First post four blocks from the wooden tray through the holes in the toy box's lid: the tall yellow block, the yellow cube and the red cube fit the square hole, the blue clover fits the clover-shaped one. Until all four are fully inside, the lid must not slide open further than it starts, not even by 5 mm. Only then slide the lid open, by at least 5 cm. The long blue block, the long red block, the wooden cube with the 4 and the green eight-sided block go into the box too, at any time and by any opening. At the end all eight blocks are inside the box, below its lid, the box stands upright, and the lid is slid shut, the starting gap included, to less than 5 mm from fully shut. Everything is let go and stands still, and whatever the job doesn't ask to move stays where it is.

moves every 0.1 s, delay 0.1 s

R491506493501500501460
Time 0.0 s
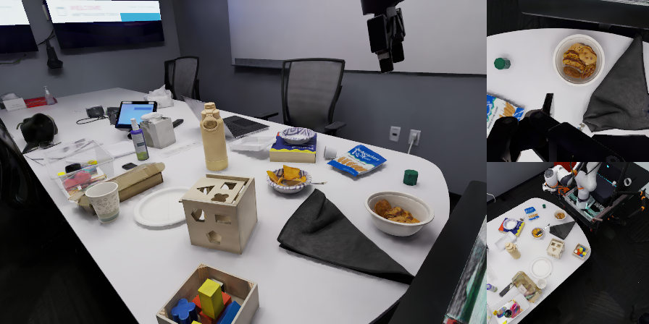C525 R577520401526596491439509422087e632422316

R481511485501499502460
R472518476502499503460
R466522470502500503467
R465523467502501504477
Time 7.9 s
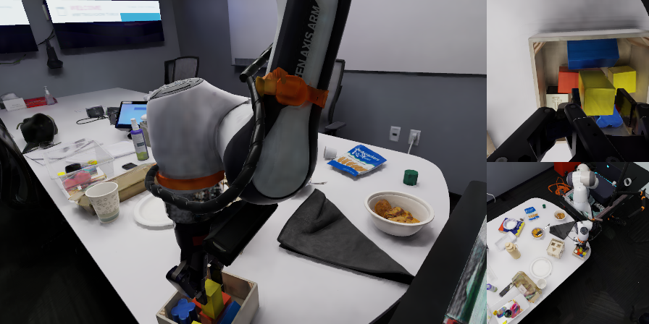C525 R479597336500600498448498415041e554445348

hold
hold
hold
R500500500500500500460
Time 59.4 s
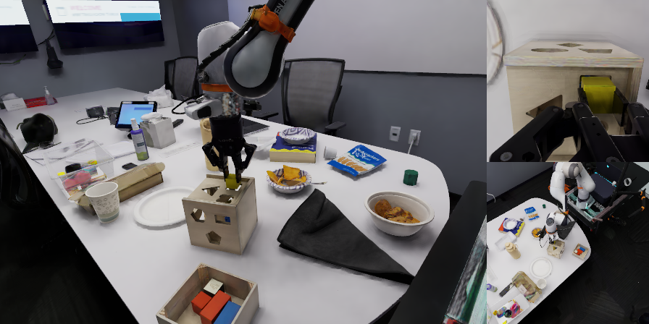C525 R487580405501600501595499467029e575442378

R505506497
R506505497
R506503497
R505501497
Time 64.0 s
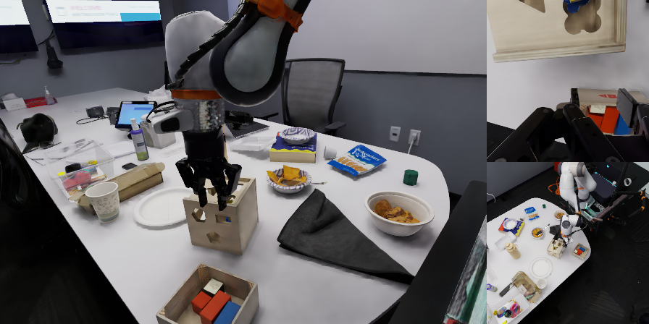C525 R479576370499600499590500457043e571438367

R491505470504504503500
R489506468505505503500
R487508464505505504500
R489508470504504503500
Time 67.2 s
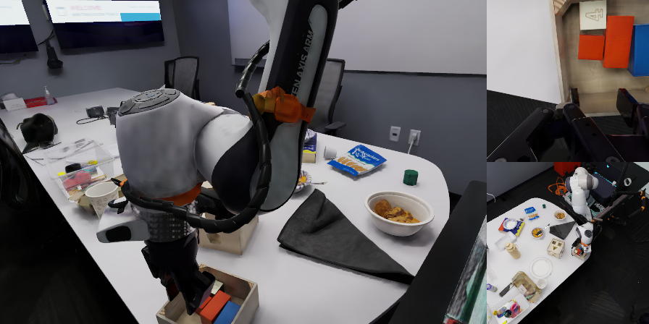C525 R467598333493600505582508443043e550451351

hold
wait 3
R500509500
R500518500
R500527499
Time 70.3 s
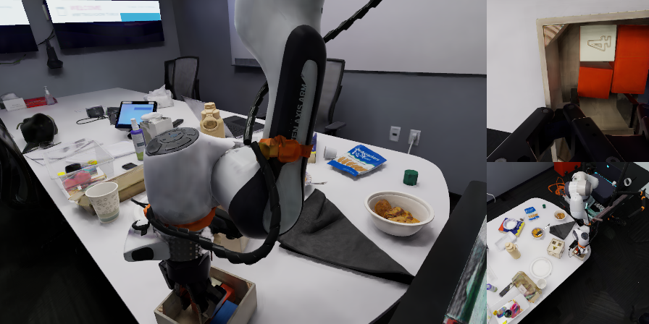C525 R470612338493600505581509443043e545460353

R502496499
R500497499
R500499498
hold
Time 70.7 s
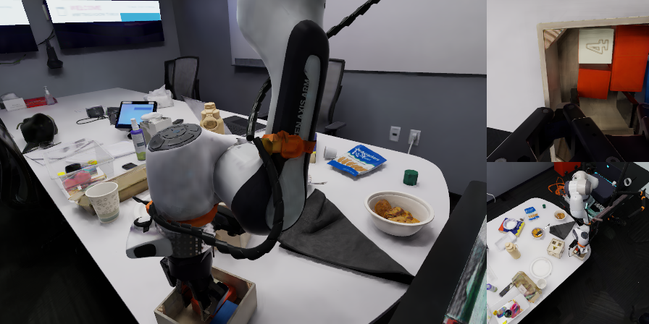C525 R471611339493600505582509443043e545458353

hold
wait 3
R499501500500500499460
R499501500500500499460
R499501500500500499461
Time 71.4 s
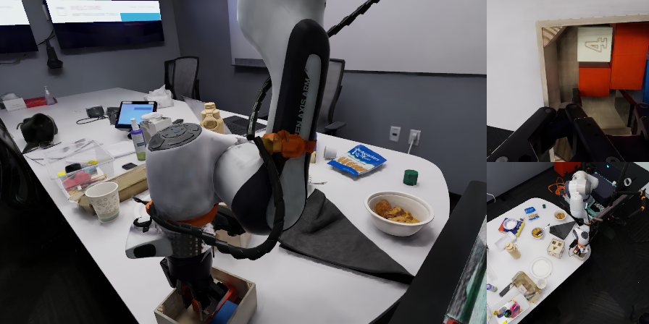C525 R471611338493600505582509444034e545458353

R500501501500500499470
R500501501500500499471
R499501501500500499471
hold
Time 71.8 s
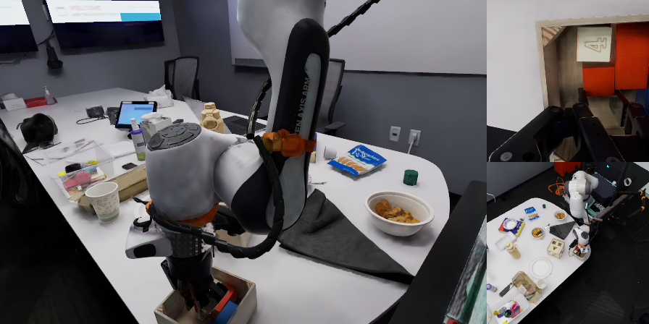C525 R471610338493600505582508444029e545458353

R498501500
R498501500
R498502500
R500489499
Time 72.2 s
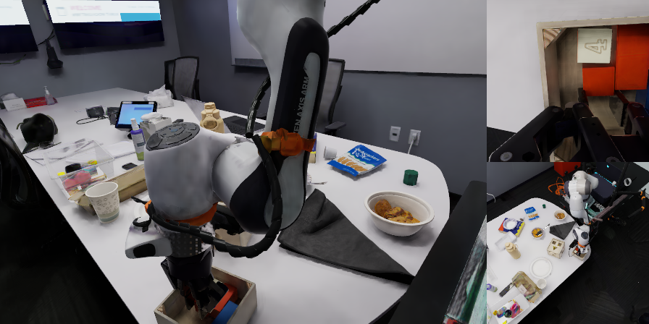C525 R471610339494600505582508444029e546458354

R501477499
R502461499
R503446501
R507439505501505500490
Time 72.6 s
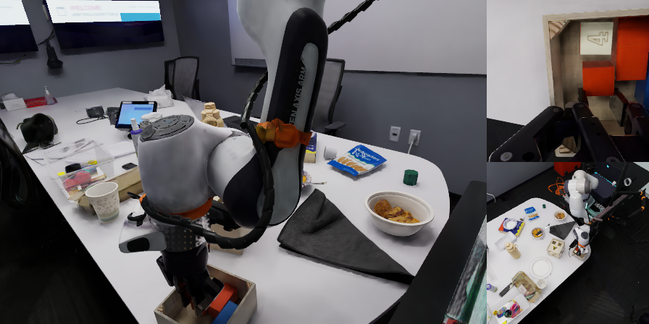C525 R470608338494600504582507444029e547457354

R511437507501510500490
R515442513502514500490
R518447518502517500490
R520454527502520500490
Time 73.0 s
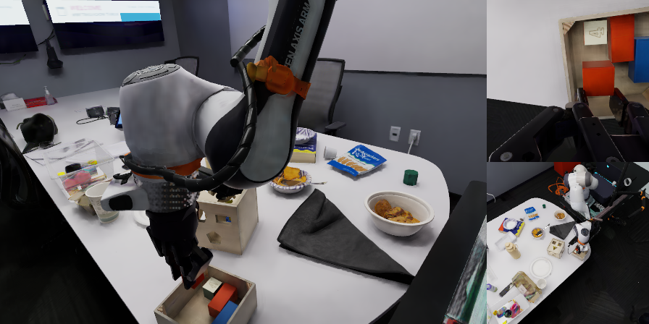C525 R468590340494600504577507437029e555446354

R521458533502523500490
R522464539502525501490
R522468542502526501490
R519476533501521501490
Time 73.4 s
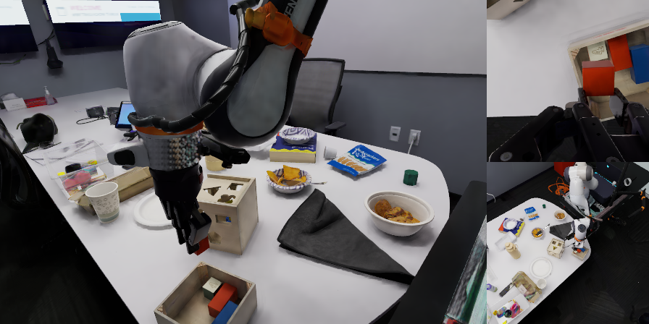C525 R470579349495600506563508422029e562439354

R518480535502521501490
R518482537502523501490
R516486530502519501490
R516486534502520501490
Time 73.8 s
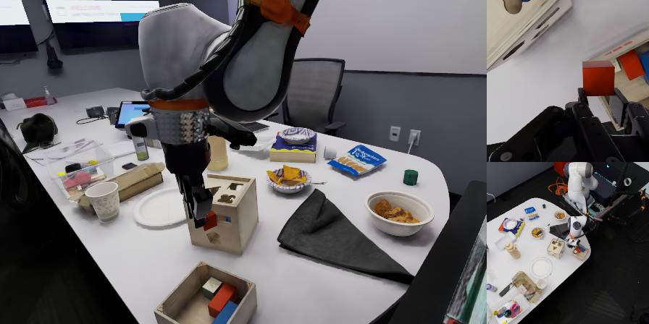C525 R473574360496600507546508412029e567436355

R516486538502522501490
R514487531502519501490
R515486535502520501490
R515486537501522501490
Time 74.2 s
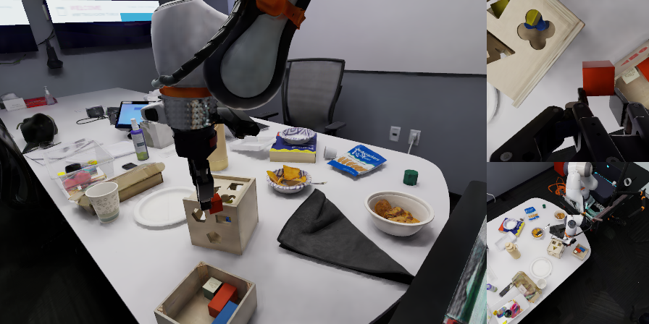C525 R476572370497600508530508405029e569434356

R514487530501519500490
R514486535501520500490
R513486538502522500490
R509487532502519500490
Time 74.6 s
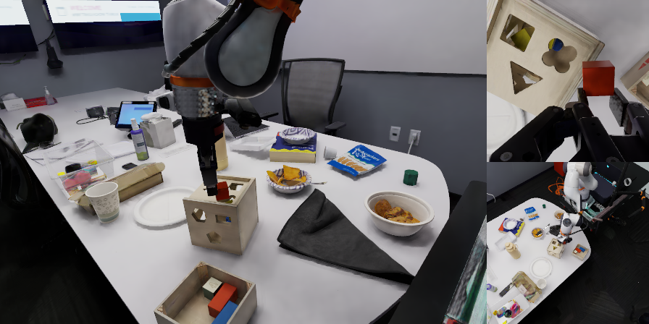C525 R479570380499600508513508401029e571433357

R509487536502520500490
R509488539501522501490
R508489535501519501490
R509493539501520501490
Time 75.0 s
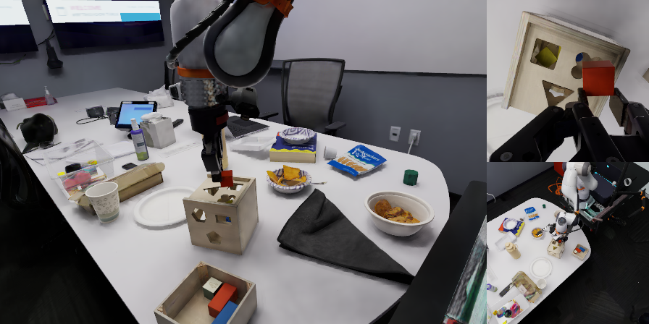C525 R481568389500600508497508400029e572433358

R508497538501519500490
R506499531501516500490
R503506527501515501490
R500512521501514501490
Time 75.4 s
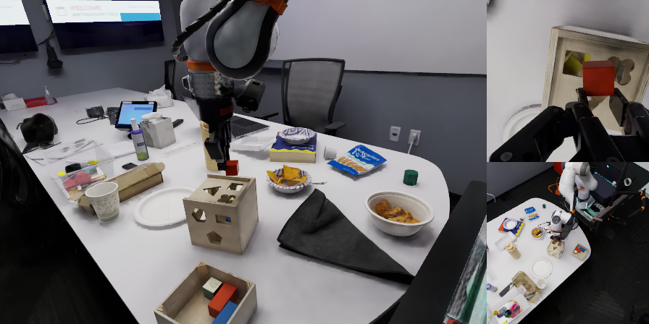C525 R484567401502600508480508402029e573433361

R499516518501513501490
R497514514501510501490
R496514511501508501490
R495512508502506501490
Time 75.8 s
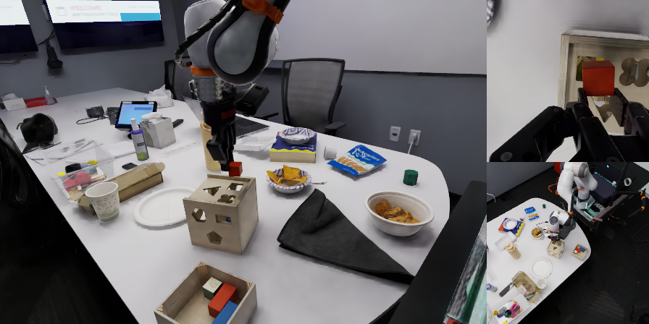C525 R485570405503600507471508405029e571435363

R495512506502505501490
R496511506502504501490
R496511506502504502490
R496511506502504502490
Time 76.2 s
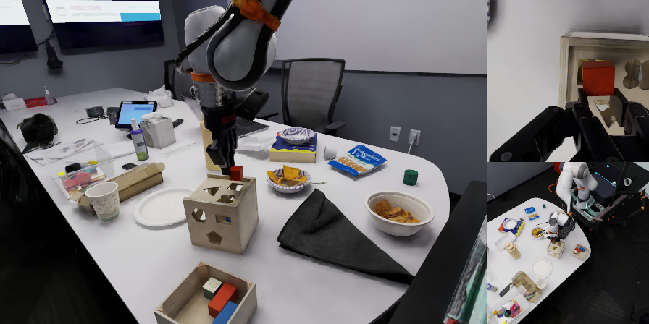C525 R486573405504600506469507405029e570437364

R496510506502504502490
R496507505503503501490
R495504505503503501490
R495502506503503502490
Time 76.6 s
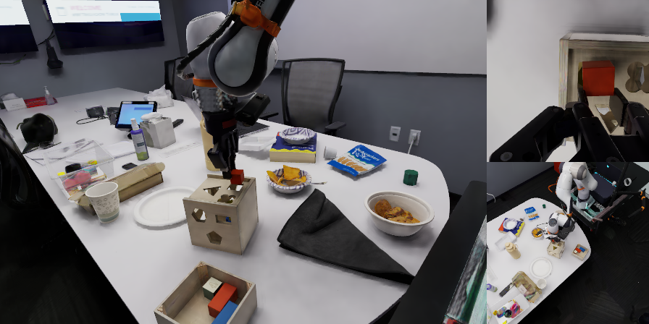C525 R486575405504600506468507406029e569438365

R495501506503503502490
R495501506503503502490
R496501505503502501490
R498501503
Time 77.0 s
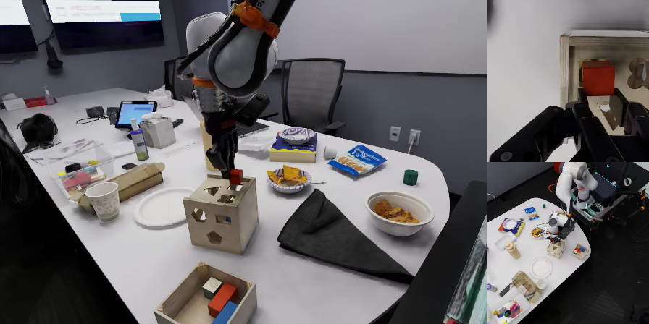C525 R485576406503600507466507406029e569438365

R499501502
R500501502
hold
hold
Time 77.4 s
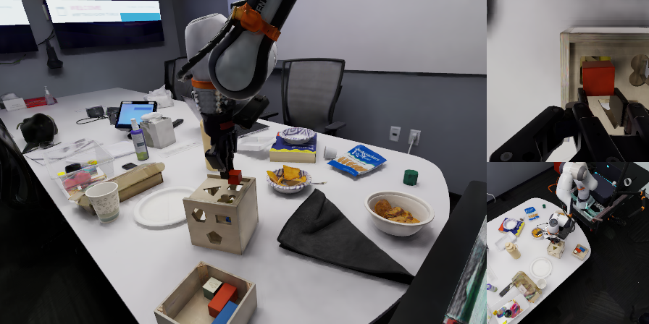C525 R485576406503600508465509407029e568438364

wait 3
R499501500499502500490
R498502500499505500490
R498503499499505500490
R499505499499504500490
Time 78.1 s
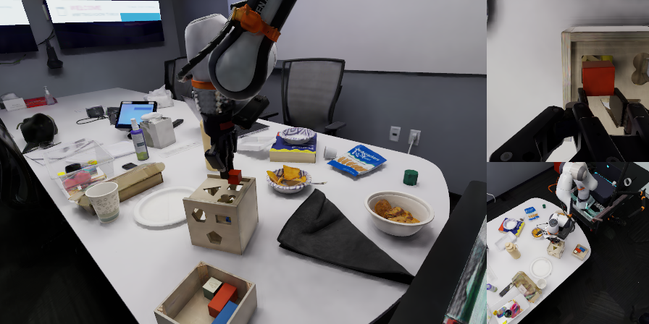C525 R484576407503600509464509407029e568439364

R500505499
R500505499
R500505499
R499505499
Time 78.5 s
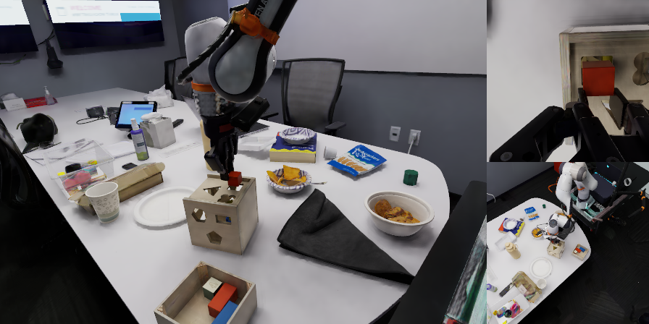C525 R484577407503600508461509408029e567439365

R499503499
R499502499
hold
hold
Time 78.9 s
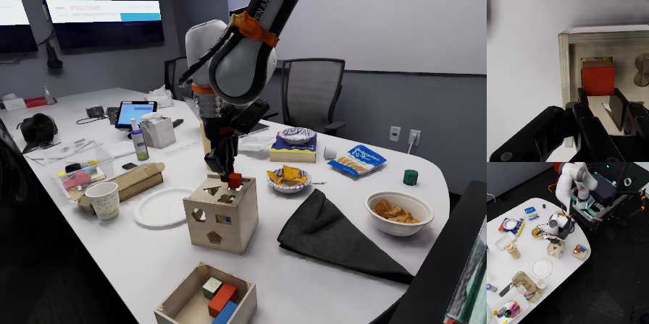C525 R484578407503600508461509408029e567440365

hold
R499502499
R499503499
R500504499
R500505499
R500505499
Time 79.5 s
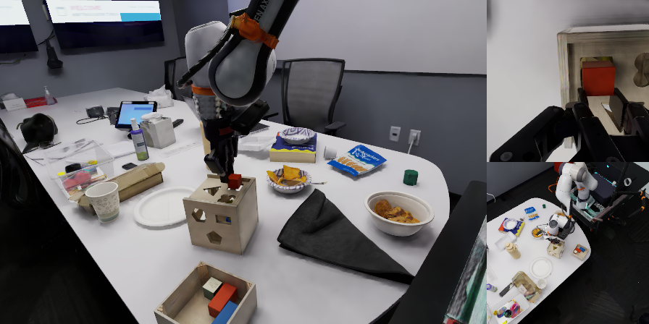C525 R484579407503600508461509408029e566440365

R500506499
R501506499
R502507499
R502505499
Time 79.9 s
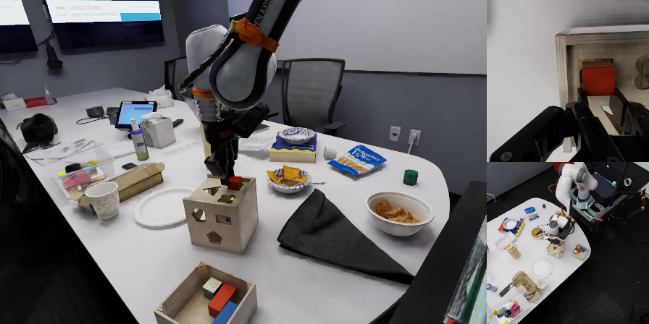C525 R484581407503600508461509409029e566441366

R502503499
R502501499
hold
hold
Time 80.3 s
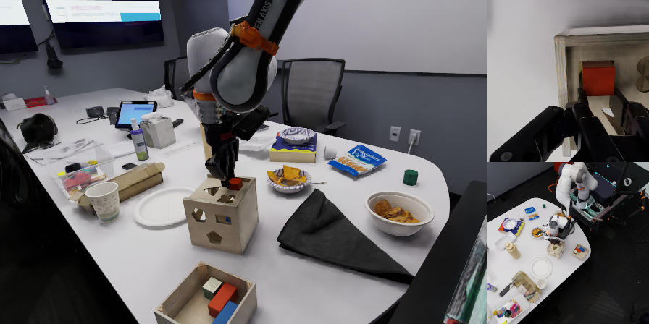C525 R485582406503600508460508409029e565441366

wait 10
R500498500501500500514
R500498500501500500507
R500498500500500500507
hold
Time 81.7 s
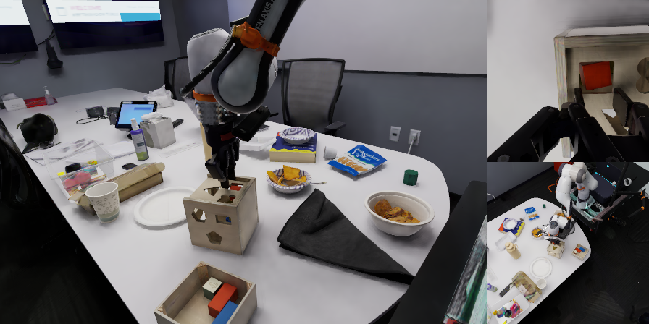C525 R485582406503600508460509409035e565441366

hold
hold
hold
hold
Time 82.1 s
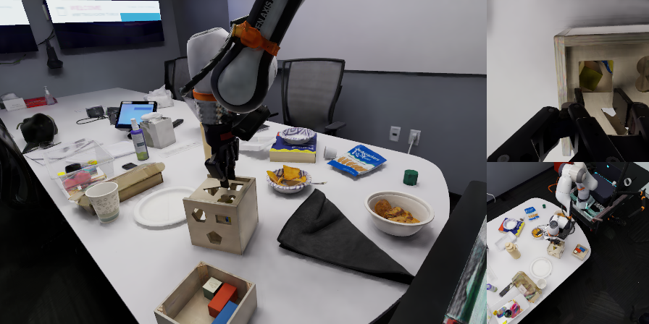C525 R484582406503600508460509409035e565441366

hold
hold
R505495498495497501500
R508490497491495502500
R512486495490495502500
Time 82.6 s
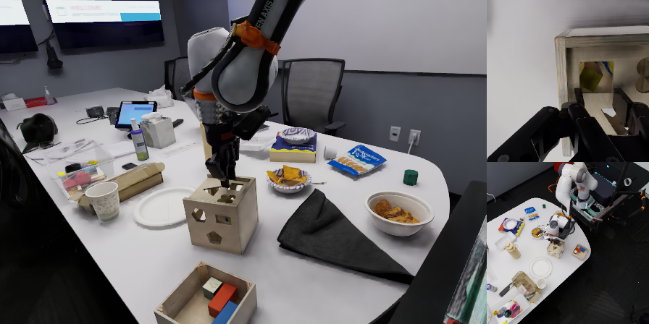C525 R485582406503600508461509408035e565441366

R515484494492496502500
R512487493494497501500
R507492491496497500500
R503496491497498500500
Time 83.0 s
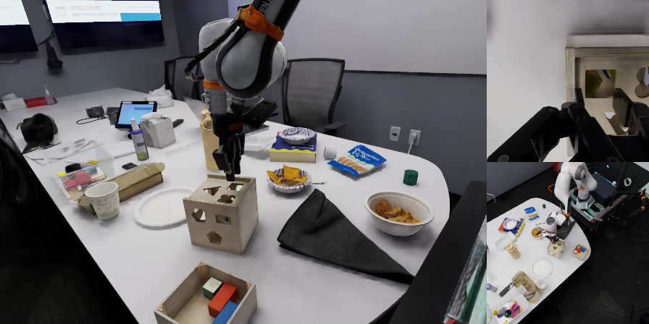C525 R489578407501600502464502407035e570438367

R500498492497498500500
R499499494497499500500
R499499495497499500500
R499499497
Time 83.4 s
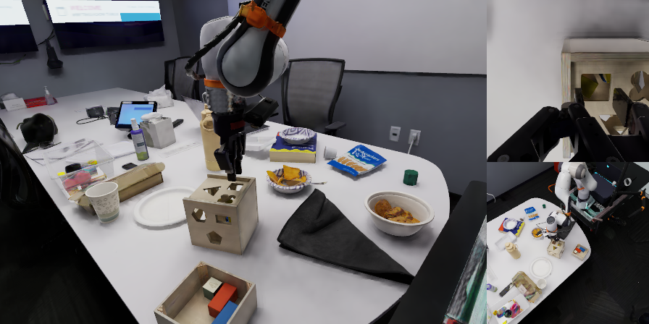C525 R489578406501600501464501407035e571437367

hold
hold
hold
R498500501
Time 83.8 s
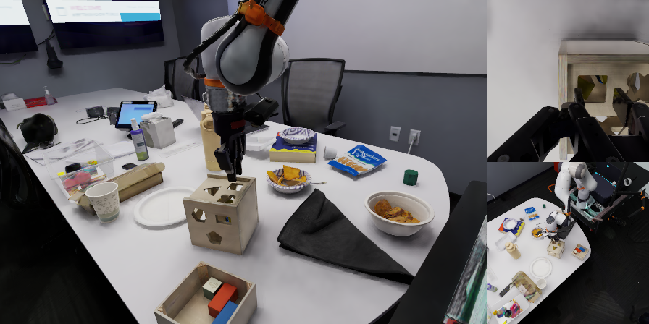C525 R489577405501600499465499406035e571437367

R498500501
R498500501
R498500501
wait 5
R499502500500500500465
R499502500500500500465
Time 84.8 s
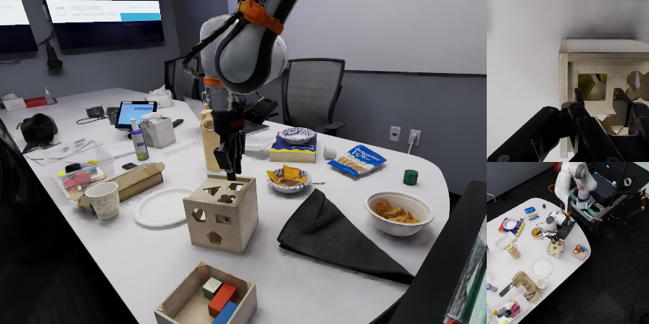C525 R489577405501600499465499406034e571437367

R499502500500500500468
R499501500500500500478
R499501500500500500488
hold
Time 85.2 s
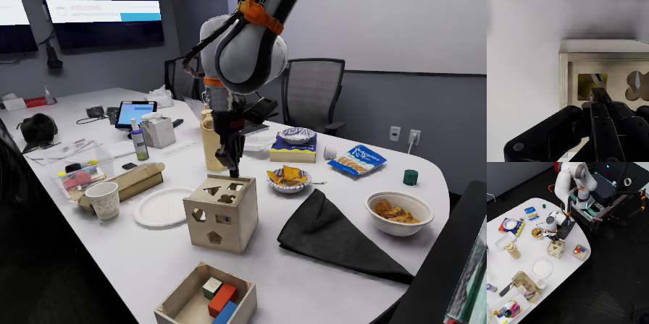C525 R489577405501600499465499406001e571437367

hold
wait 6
R499506501
R497512501501500501500
R497518502
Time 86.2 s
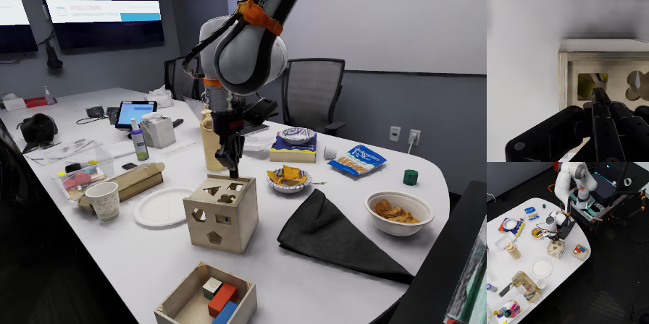C525 R489578405501600499465499406000e571438367

R497521502
R497522504
R498522505
R493517508
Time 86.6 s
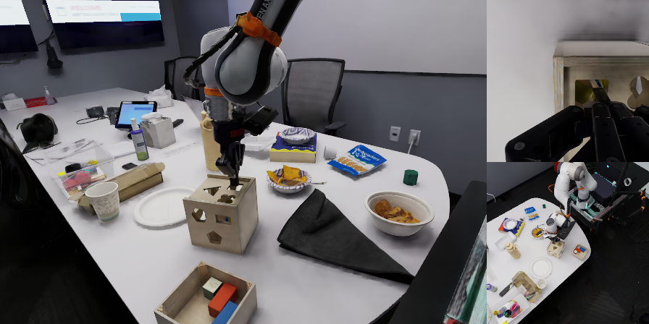C525 R489583404501600497465498406000e569440369

R488513510
R479508513
R473505515502500500500
R470503516
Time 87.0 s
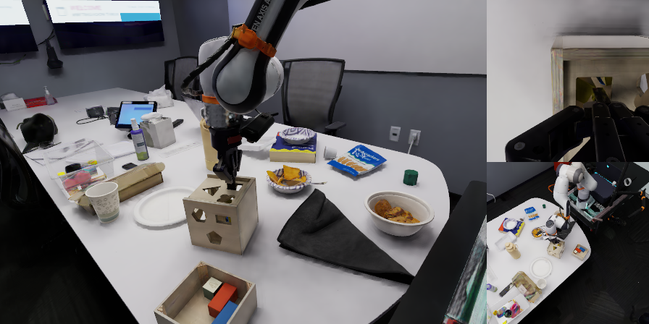C525 R486586404500600497465497406000e566443371

R468503517
R470502517
R473501515
R483492512
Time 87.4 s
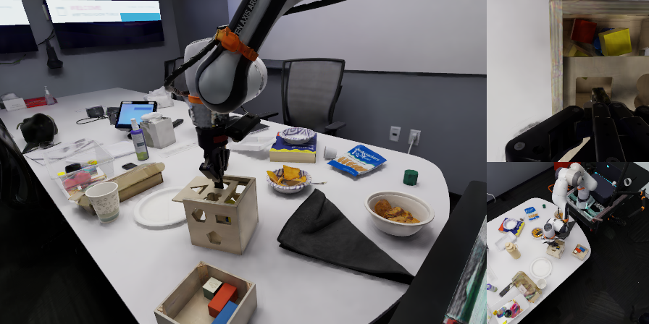C525 R477586408500600496466497406000e562448372

R492482508
R505480501
R515480494
R525485487
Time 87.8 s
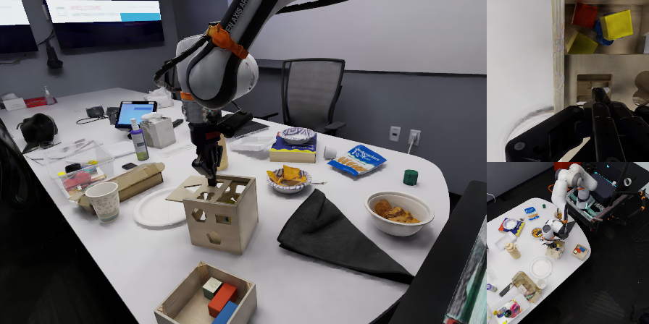C525 R473584409500600497466497406000e562449373

R533489481
R535492480
R530493483
R526493486502501501500
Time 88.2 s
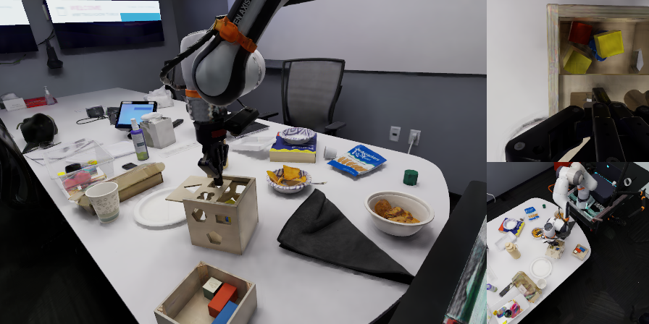C525 R479583406502600497466498406000e564445371

R522493489502501502500
R520494490502502502500
R519494491502502502500
R518494492502502502500
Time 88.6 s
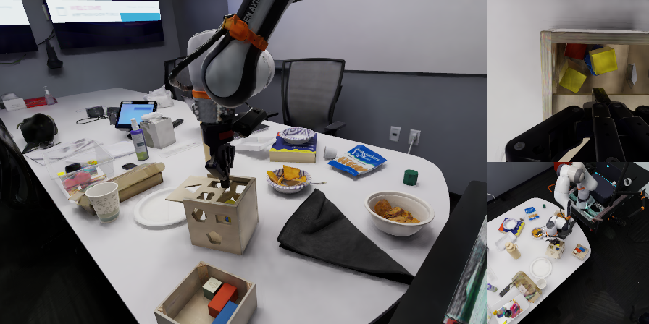C525 R483583403502600497467498406000e566443369

R517493493502502502500
R517493493502502502500
R515493495502502501500
R513493496502502501500
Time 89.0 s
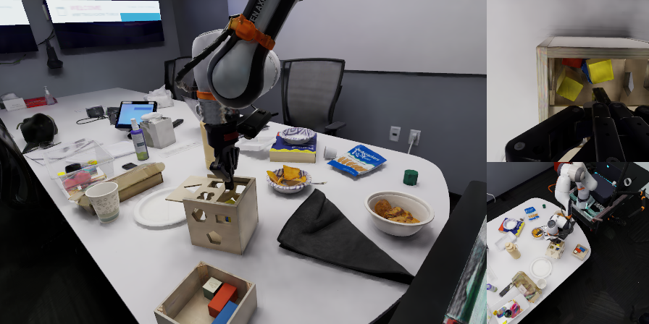C525 R486583401502600497467498406000e567441368

R510493498502502502500
R509493499502502502500
R508494499502502502500
R508494499502502502500
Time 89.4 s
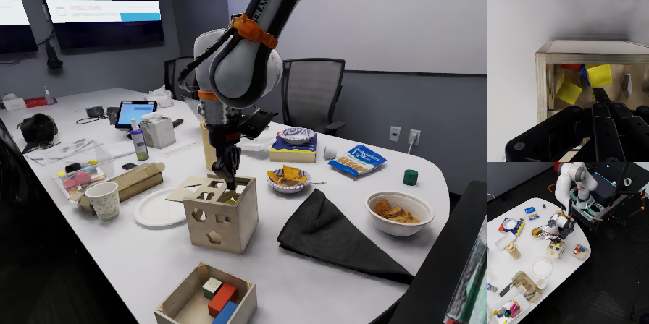C525 R487583400502600497467498406000e567441368

R508494500
R506495500
R504497500
hold
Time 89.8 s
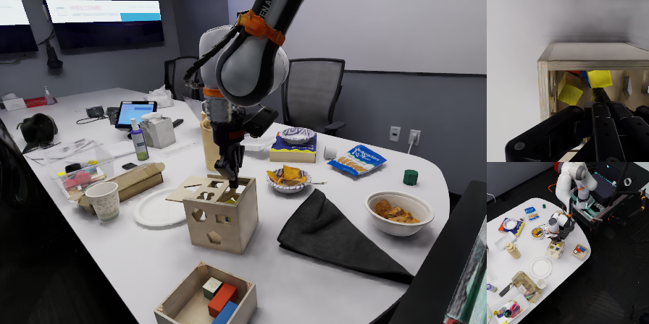C525 R489581400500600498465499406000e569439367

hold
R498502501
R498502501
R498502501
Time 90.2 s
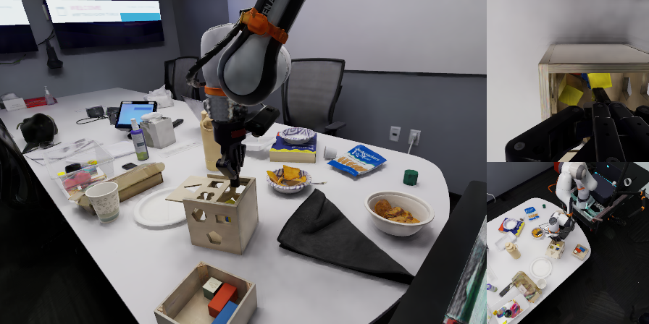C525 R489581400500600499465499406000e570438366

R498502501
R498502501
R498502501
R498502501
R498502501
R498507501
R497511501
R497516501
